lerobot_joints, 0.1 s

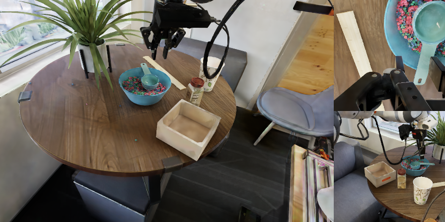R joints 7 22 -2 -85 -8 115 44, 711 41 142, 15 -10 -98, 60 80 1, 34. Camera 423 523 399, 33 -67 -66, -85 -51 10
{"j1.pos": 6.9, "j2.pos": 22.0, "j3.pos": -1.7, "j4.pos": -84.6, "j5.pos": -7.5, "j6.pos": 114.7, "j7.pos": 44.1, "grip.pos": 39}

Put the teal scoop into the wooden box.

{"j1.pos": 8.3, "j2.pos": 24.4, "j3.pos": -2.0, "j4.pos": -82.4, "j5.pos": -9.5, "j6.pos": 115.6, "j7.pos": 46.5, "grip.pos": 39}
